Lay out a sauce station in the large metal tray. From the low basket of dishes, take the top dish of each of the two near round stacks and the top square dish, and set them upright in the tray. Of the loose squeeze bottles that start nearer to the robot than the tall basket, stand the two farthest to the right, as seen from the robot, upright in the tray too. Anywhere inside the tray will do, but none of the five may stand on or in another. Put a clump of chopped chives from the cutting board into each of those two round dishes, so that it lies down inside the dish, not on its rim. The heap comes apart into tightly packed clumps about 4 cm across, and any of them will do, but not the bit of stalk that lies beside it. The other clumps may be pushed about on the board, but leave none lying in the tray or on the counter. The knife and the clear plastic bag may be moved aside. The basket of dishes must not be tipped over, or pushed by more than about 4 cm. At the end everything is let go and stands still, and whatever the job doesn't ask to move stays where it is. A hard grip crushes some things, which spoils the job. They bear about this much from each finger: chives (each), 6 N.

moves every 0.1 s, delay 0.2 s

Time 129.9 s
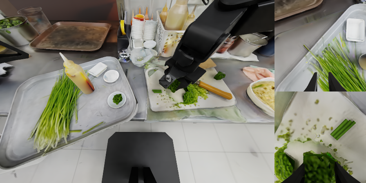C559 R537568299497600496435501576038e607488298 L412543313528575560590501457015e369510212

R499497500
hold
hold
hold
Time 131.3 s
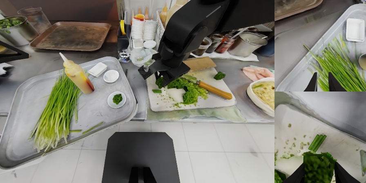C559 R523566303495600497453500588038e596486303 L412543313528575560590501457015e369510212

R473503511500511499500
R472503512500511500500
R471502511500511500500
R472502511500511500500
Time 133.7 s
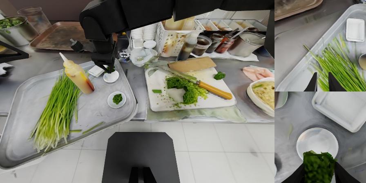C559 R472567321494600502504498600038e548490312 L412543313528575560590501457015e369510212

R495510500
R497509499
R500509499
R500509499
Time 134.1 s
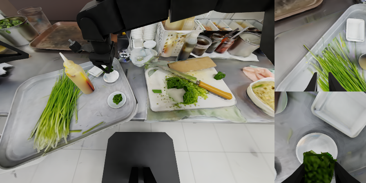C559 R471568321494600502504498600038e546491312 L412543313528575560590501457015e369510212

R500509499
R500507499
R500503500
hold
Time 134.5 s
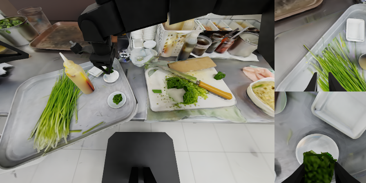C559 R471570321494600501505499600038e546492312 L412543313528575560590501457015e369510212

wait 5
R500503500
R501506500
R502512499
R502515499
R502515498
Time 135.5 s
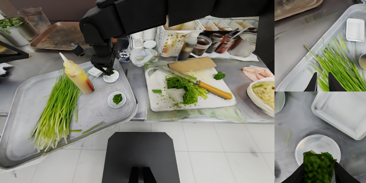C559 R471572320495600500505500600038e546493312 L412543313528575560590501457015e369510212

R502513498
R501508499
R500505499
R499501499501500500508
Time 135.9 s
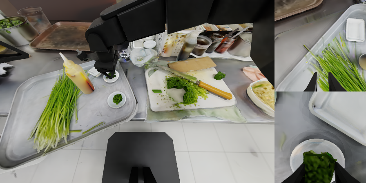C559 R472577320495600500505500600038e545496313 L412543313528575560590501457015e369510212

R499500500500500500508
R500500499500500500505e503504501
Re503504501
hold
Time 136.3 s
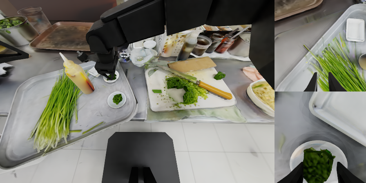C559 R472578320496600500505500600045e545497313 L412543313528575560590501457015e369510212

R499496501
R500490501
R501486502
R505474502
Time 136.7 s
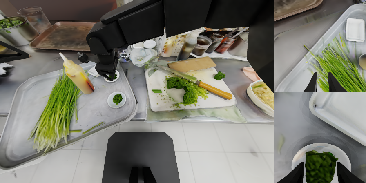C559 R472578320495600500505500600045e546496313 L412543313528575560590501457015e369510212

R511462503
R523454508
R533455510
R537460509502502502500
